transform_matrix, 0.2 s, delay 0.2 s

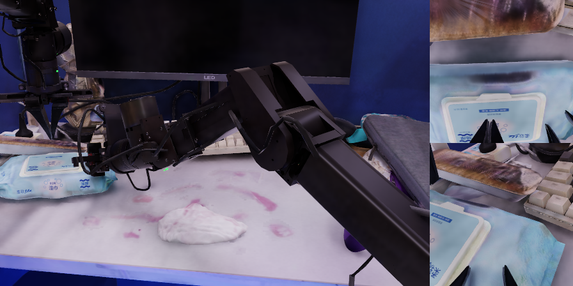R 389 305 49, 38 84 -38, 84 -49 -24, 24. L 389 392 102, 0 1 -100, 49 -87 -1, 0. Camera -305 -116 400, 90 23 -37, 25 -97 0
right matrix: 0.384 0.842 0.380 0.389 0.229 -0.485 0.844 0.305 0.894 -0.237 -0.379 0.049; gripper: 0.024
left matrix: 0.874 0.485 0.003 0.389 0.485 -0.874 0.013 0.392 0.009 -0.010 -1.000 0.102; gripper: 0.000

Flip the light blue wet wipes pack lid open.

right matrix: 0.406 0.836 0.370 0.387 0.260 -0.494 0.830 0.301 0.876 -0.240 -0.417 0.037; gripper: 0.023
left matrix: 0.852 0.499 -0.156 0.404 0.492 -0.866 -0.084 0.402 -0.177 -0.005 -0.984 0.071
